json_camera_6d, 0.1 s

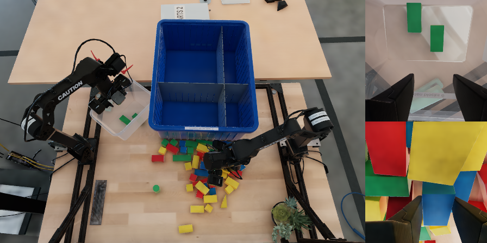R 115 193 1003, -37 33 87, -18 89 -42, 27. L -292 -87 995, 4 39 92, -62 73 -28, 39. Camera 1037, -1 -42 -91
{"right": {"position": [0.115, 0.193, 1.003], "rotation": [0.911, 0.312, 0.269, -0.182, 0.891, -0.417], "gripper": 0.027}, "left": {"position": [-0.292, -0.087, 0.995], "rotation": [0.784, 0.559, -0.268, -0.619, 0.732, -0.285], "gripper": 0.039}}

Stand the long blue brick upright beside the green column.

{"right": {"position": [0.113, 0.187, 0.987], "rotation": [0.908, 0.320, 0.272, -0.187, 0.888, -0.419], "gripper": 0.000}, "left": {"position": [-0.293, -0.086, 0.995], "rotation": [0.784, 0.559, -0.268, -0.619, 0.732, -0.285], "gripper": 0.039}}
